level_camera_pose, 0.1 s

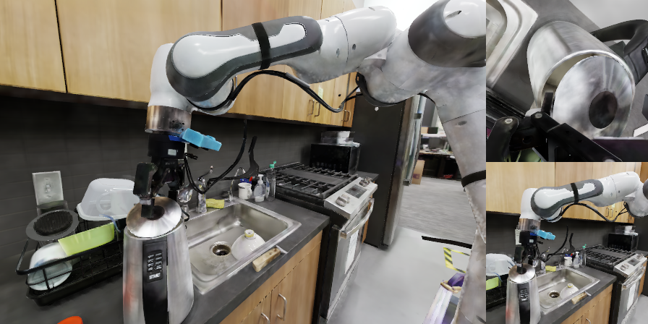R -174 179 374, -6 99 -15, -13 -16 -98, 89. Camera 558, 1 17 99, 100 -3 0
R457545343494599485487484402089

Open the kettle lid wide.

R456536336495598483485483403089
